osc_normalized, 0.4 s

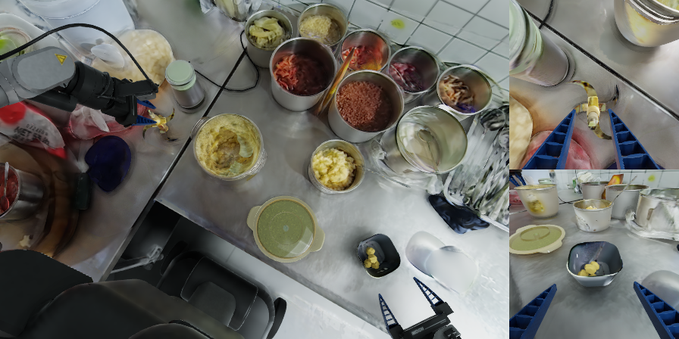R 279 -396 68, 57 74 -36, 79 -61 0, 100. L 369 423 108, 28 -37 -88, -80 -61 0, 41. Camera 223 4 839, 20 11 -97, 49 -87 0

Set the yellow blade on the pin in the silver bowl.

[0.000, 0.000, 0.000, 0.000, 0.000, 0.000, -1.00, 0.000, 0.000, 0.000, 0.000, 0.000, 0.000, 1.00]
